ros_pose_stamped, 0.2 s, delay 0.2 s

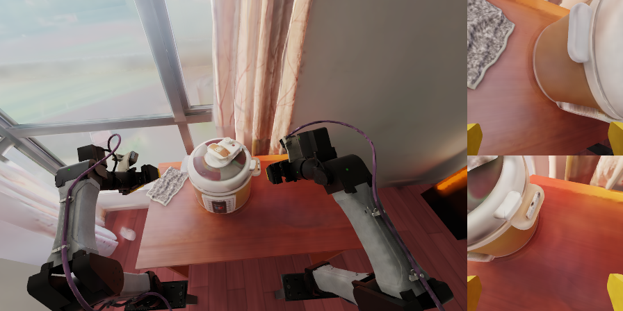R 303 -185 332, 60 22 -77, 29 -96 -5, 89. L 327 291 267, 46 -48 -75, 2 -84 55, 89. Camera -45 -6 835, 63 -2 -77, -5 -100 -2
right_pose: {position: {x: 0.3031, y: -0.1846, z: 0.3320}, orientation: {x: -0.931, y: -0.131, z: -0.333, w: 0.072}}
right_gripper: {position: 0.0888}
left_pose: {position: {x: 0.3275, y: 0.2914, z: 0.2674}, orientation: {x: 0.931, y: 0.075, z: 0.224, w: 0.277}}
left_gripper: {position: 0.0890}

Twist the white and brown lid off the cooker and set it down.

right_pose: {position: {x: 0.3198, y: -0.1327, z: 0.3523}, orientation: {x: -0.896, y: -0.159, z: -0.402, w: 0.100}}
right_gripper: {position: 0.0826}
left_pose: {position: {x: 0.3540, y: 0.2749, z: 0.2553}, orientation: {x: 0.879, y: 0.106, z: 0.221, w: 0.410}}
left_gripper: {position: 0.0837}
